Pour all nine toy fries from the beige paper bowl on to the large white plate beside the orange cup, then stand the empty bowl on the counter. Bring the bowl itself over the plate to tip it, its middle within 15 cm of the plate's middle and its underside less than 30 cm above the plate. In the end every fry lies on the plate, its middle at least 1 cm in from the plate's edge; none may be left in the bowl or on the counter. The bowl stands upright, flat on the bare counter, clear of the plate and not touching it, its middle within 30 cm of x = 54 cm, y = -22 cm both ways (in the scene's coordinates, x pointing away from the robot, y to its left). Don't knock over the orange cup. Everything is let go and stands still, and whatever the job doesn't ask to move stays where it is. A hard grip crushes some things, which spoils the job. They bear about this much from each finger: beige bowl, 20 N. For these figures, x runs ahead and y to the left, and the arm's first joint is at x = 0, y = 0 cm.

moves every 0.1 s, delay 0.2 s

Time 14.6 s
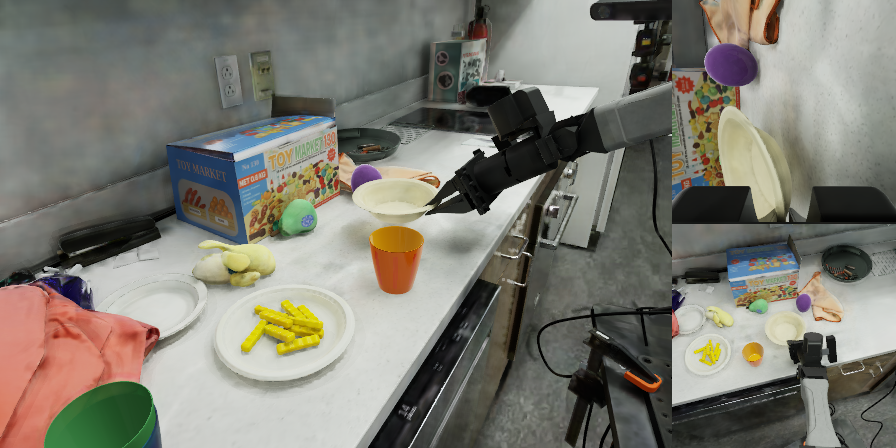C527 R536577414437555555546583468008

R507528493497499498500
R506522494497499498500
R506518494497499498500
R506514494498499499500
R506513494
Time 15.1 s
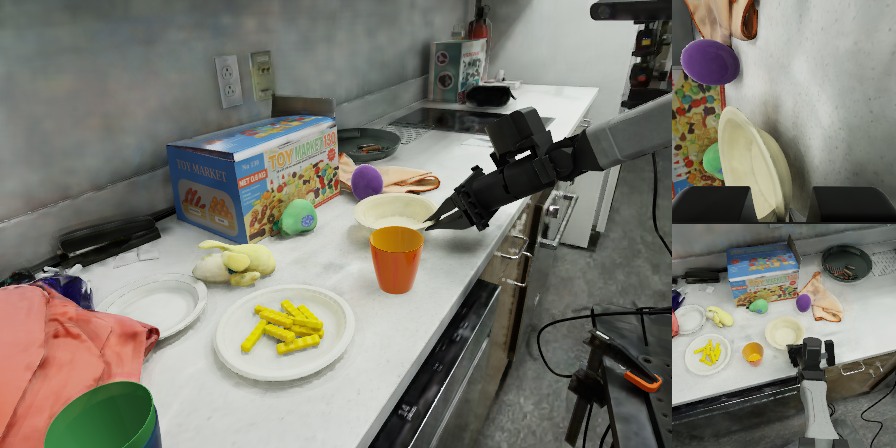C527 R536583414438556554546583468008

R506514494497499498500
R506513494497499498500
R505510496
R504507497
R502503498
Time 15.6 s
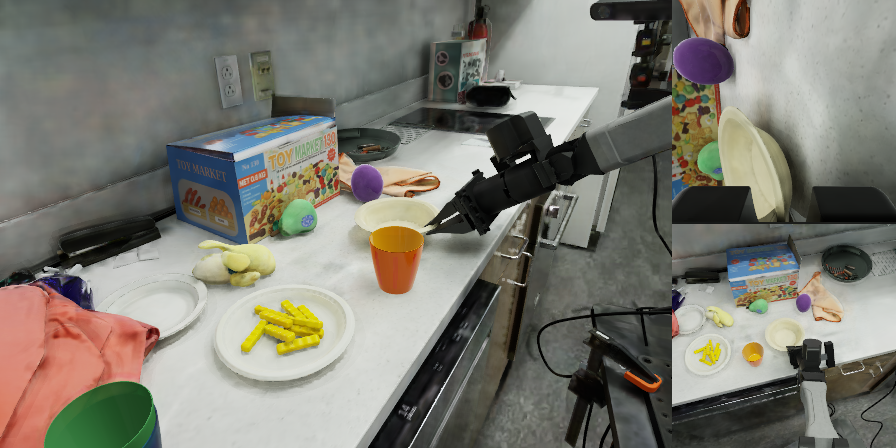C527 R537585413438557553547582467008

hold
hold
R501497499500500500511
R500494499500500500511
R501490499500500500514
R501486500501500501506
